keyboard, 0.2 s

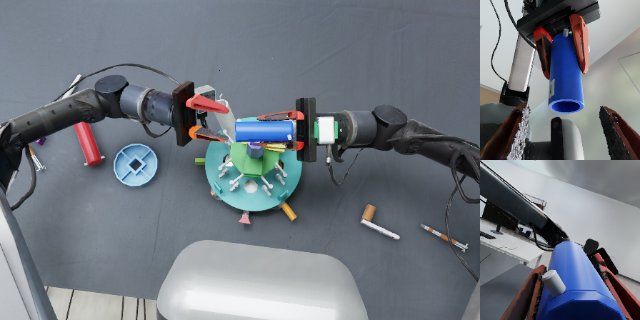R 44 690 238, -95 -28 -13, -2 -34 94, 34. L -32 701 253, 89 -28 -35, 1 -77 64, 51. Camera 1027, 0 96 26, 100 0 0

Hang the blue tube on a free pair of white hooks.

R> x14 L> d3 r3 s1
